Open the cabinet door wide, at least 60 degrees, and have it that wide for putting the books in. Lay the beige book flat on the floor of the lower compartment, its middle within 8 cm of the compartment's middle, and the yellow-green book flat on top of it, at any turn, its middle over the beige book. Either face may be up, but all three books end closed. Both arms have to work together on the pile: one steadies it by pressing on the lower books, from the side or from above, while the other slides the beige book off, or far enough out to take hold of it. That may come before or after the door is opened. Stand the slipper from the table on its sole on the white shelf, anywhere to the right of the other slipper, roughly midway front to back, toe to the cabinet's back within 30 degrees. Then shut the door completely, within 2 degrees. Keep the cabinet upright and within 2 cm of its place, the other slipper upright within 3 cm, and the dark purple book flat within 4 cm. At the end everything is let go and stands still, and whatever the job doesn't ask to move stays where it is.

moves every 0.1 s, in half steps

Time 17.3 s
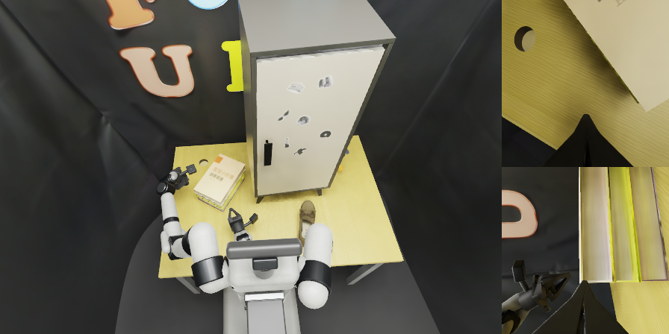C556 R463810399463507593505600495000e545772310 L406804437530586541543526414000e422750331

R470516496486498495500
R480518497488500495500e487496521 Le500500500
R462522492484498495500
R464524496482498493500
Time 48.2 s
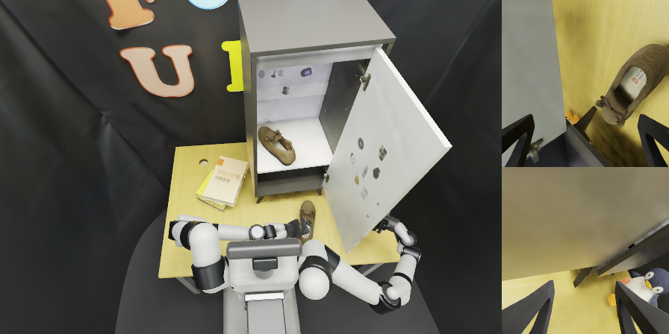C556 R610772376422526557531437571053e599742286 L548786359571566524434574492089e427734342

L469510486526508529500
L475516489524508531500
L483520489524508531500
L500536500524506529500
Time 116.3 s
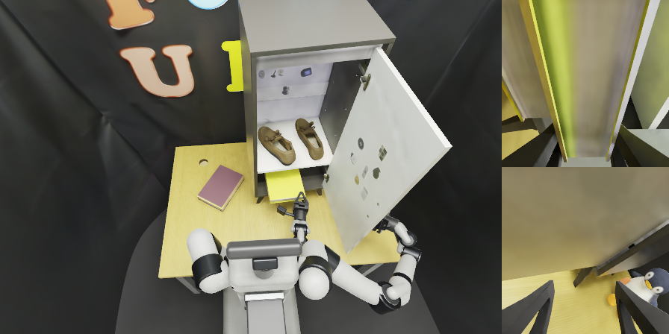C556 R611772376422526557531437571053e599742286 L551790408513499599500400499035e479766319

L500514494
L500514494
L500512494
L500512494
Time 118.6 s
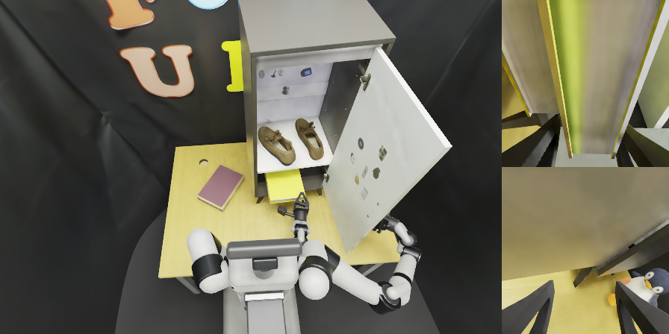C556 R611772376422526557531437571053e599742286 L552791408514502599500400502045e479766319

L496494502
L496492504
L498494502
L498494502
L481496479494502502500
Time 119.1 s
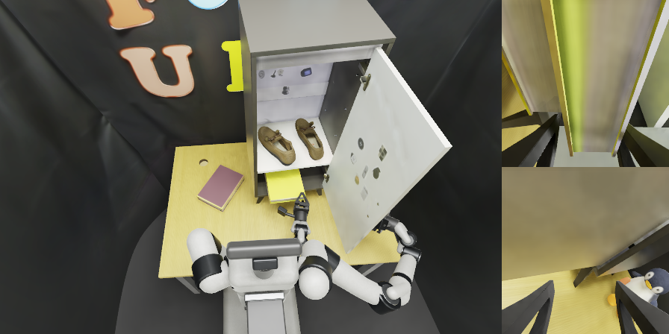C556 R611772376422526557531437571053e599742286 L552791407514503599500400503046e477766319

L464496456486502503500
L449504449482502503500
L440510459482502503500
L433518474484502503500
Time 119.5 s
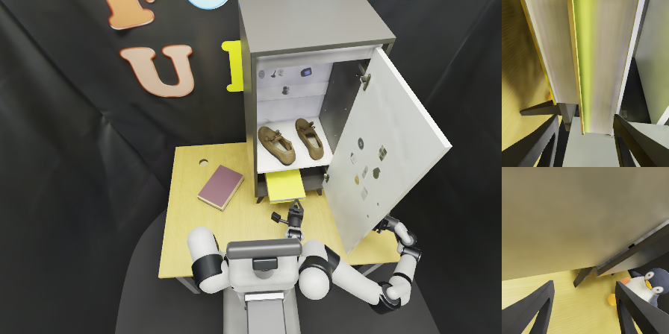C556 R611772376422526557531437571053e599742286 L543793397517515597502401515046e466768317

L431522486486502503500
L455510510494502502500
L480498529
L496488540
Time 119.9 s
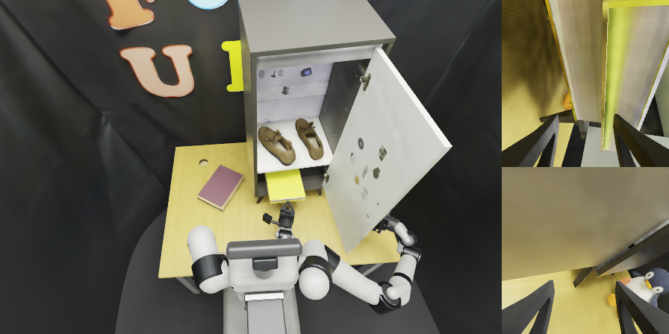C556 R611772376422526557531437571053e599742286 L535797398517521596505402520046e457768317

L498486540
L496484544
L494486546
L494488544504498498500
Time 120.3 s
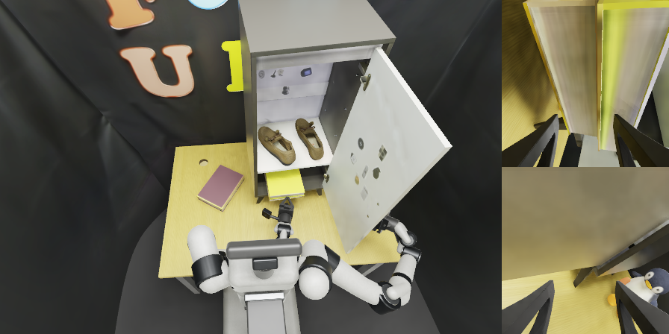C556 R611772376422526557531437571053e599742286 L534797404517521596504402520046e458767320

L496488540
L496490536
L496490532
L494492534
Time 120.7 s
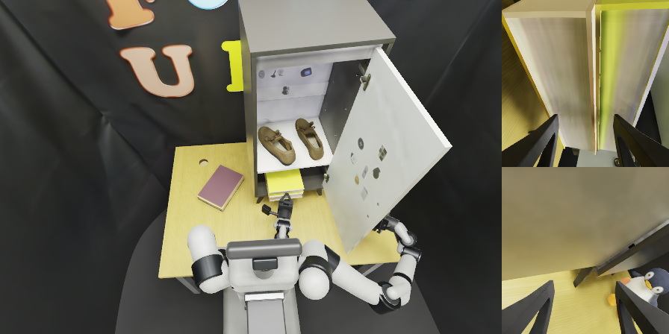C556 R611772376422526557531437571053e599742286 L534796409518520596504402520046e459766322

L494492534
L492492538
L500500500500500500500
L500500500
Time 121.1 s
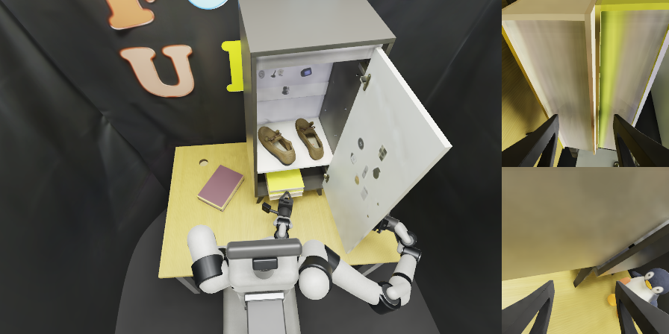C556 R611772376422526557531437571053e599742286 L535796410519520596504402520046e459766322

hold
L500496502
L500494502
L500494502
L500496502
L500496502
L500496502
hold
L498496506
L493494510502498500500
L493492514504498500500
L491492516504496500500
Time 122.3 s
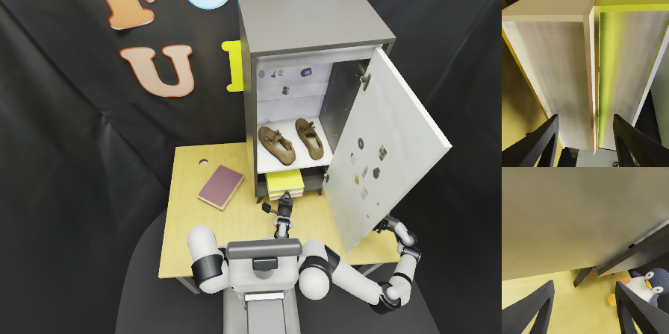C556 R611772376422526557531437571053e599742286 L534796410518520596504402519046e459766323

L491492520
L491492526
L490492530
L490492532
L488492531
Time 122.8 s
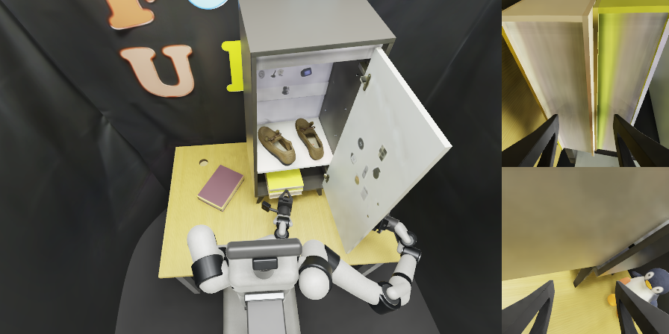C556 R611772376422526557531437571053e599742286 L534796413517520597503402519046e460766323

L488494533
L488494533
L488494531
L488494531
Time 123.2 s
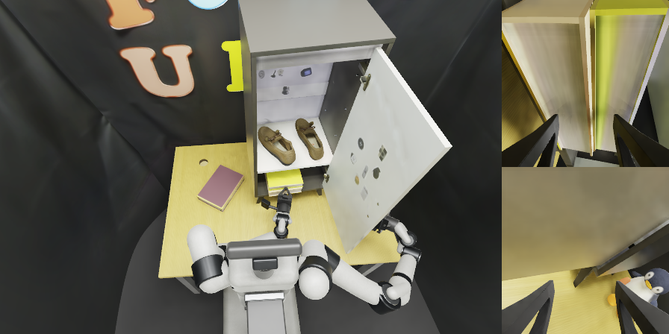C556 R611772376422526557531437571053e599742286 L533795416517519597503402519046e460765325

L488496531
L488496531
L488498531
L488498535
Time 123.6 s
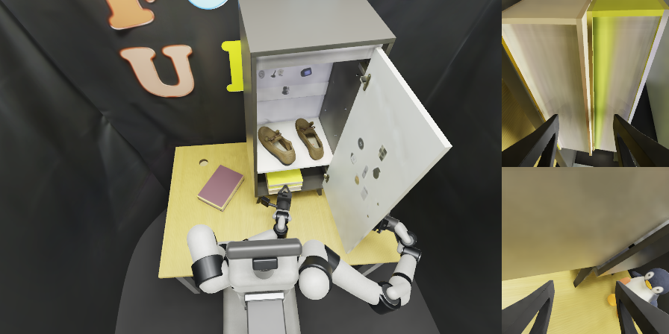C556 R611772376422526557531437571053e599742286 L533795419517519597503402519046e461765326

L486498543
L500500500500500500500
L500500500
L502500494
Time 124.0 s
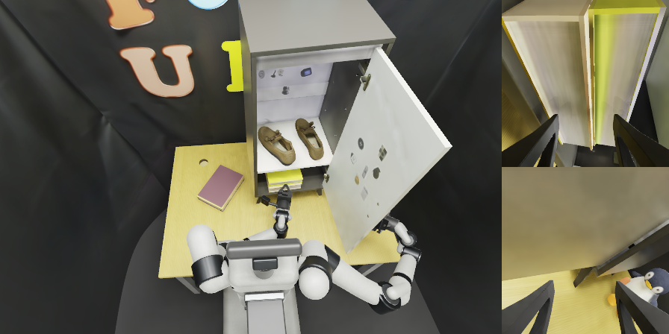C556 R611772376422526557531437571053e599742286 L533795420517519597503402518046e461764327

hold
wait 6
L500498504
L499498510
L499498512
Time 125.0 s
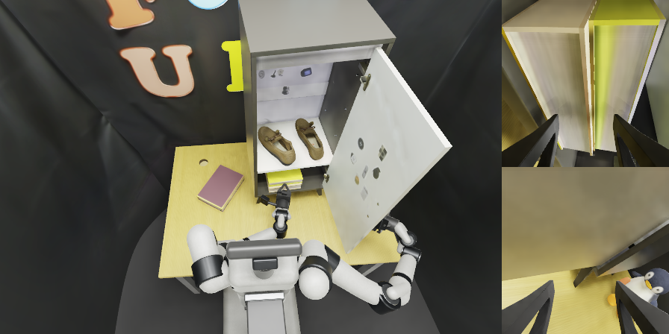C556 R611772376422526557531437571053e599742286 L532795421516519597503402519046e461764327

L499498512
L501498514
L501498518
L497498520
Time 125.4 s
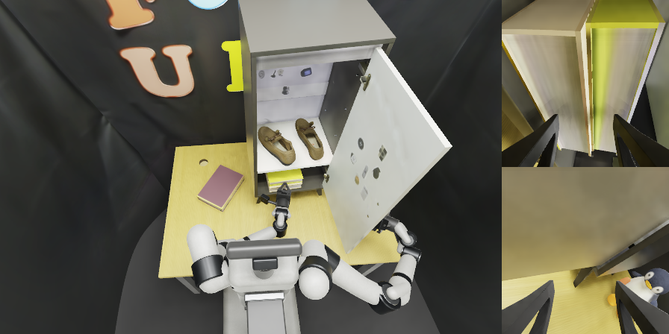C556 R611772376422526557531437571053e599742286 L533795422517519597503402519046e461764328

L495498520
L493498522504500502500
L493498524
L491498524
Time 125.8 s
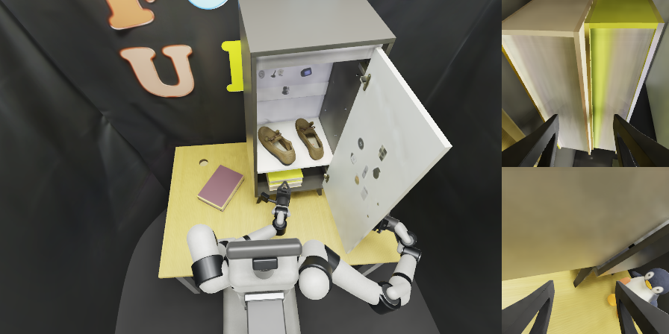C556 R611772376422526557531437571053e599742286 L533795424518519597503402518046e462764328

L489498523
L489498519
L489500513
L481496483502502502500
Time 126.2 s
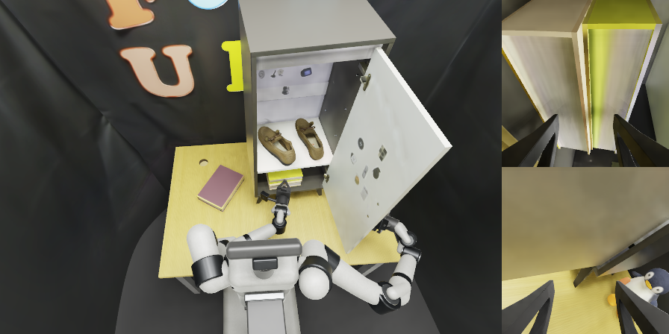C556 R611772376422526557531437571053e599742286 L533795425518519597503402518046e462763329

L472492456504508502500
L475492441502514502500
L482504457500510502500
L484502467500506502500
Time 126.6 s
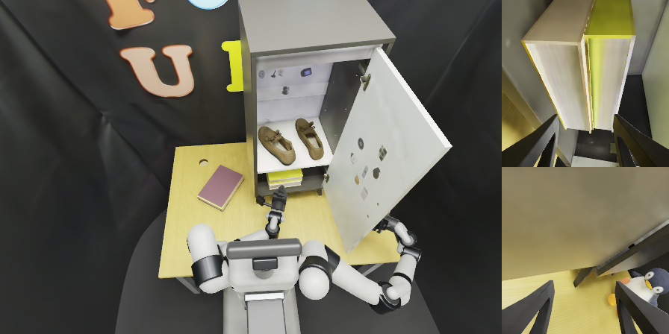C556 R611772376422526557531437571053e599742286 L529793417524518595504402517046e452764325

L488496465502506500500
L492492464502508500500
L487500471500506502500
L493500476
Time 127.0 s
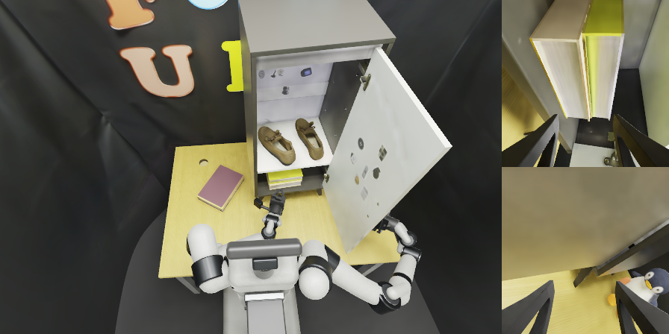C556 R611772376422526557531437571053e599742286 L527792412528517594505402516046e446764323

L497498480502504500500
L495496482
L495498482502504500500
L497498480
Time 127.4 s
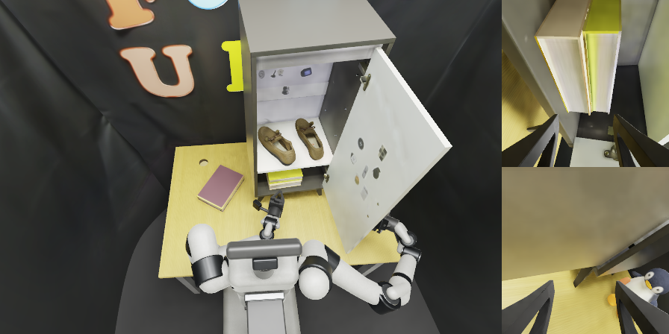C556 R611772376422526557531437571053e599742286 L526792409530517594506401516046e443763322

L497498484500504500500
L501498488e488494503
L500498494
hold
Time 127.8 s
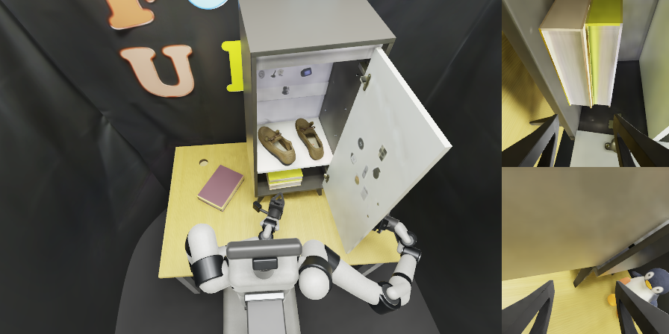C556 R611772376422526557531437571053e599742286 L526792407532518593506402517046e442763321

hold
hold
hold
hold
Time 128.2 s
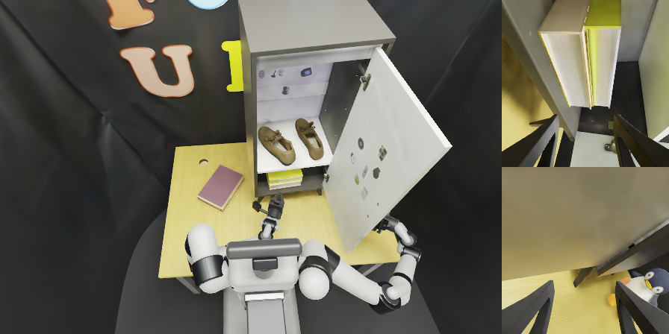C556 R611772376422526557531437571053e599742286 L526792407532517593506402516046e441762321

hold
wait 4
R486506493502494500500 L473498489504498502500
R473512489502488500500 L445496475506496504500
R465516484502486500500 L430502466504494508500
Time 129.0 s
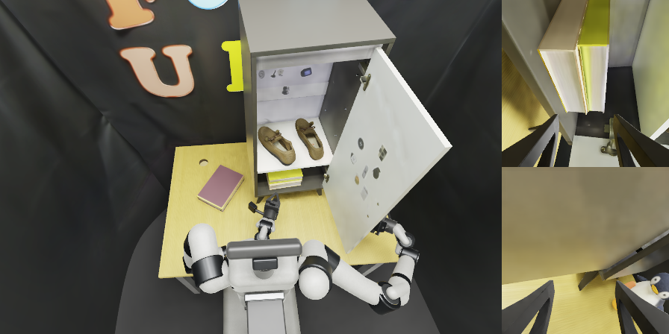C556 R608775374420526553528437572053e599742286 L519790405529515595507401513046e436761320

R478506493502490500500 L453506474502496506500
R480502495504492500500 L457502476502498504500
R478504493504494500500 L445498471504496506500
R472504493506492500500 L430498466504494508500
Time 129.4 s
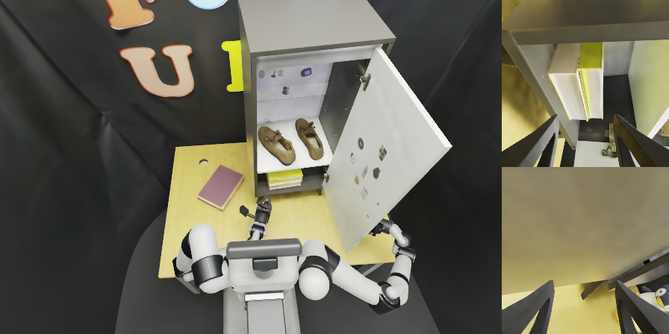C556 R604775373417524550524435572053e599743286 L508789400525513596510401511046e428758316

R480504493504494500500e504494498 L453508474500498506500
R484504493504498500500e502494494 L457502474502498504500
R484498497506498498500 L447496471504496504500e464486462
R478500495506498498500 L432496464502494508500e454478456
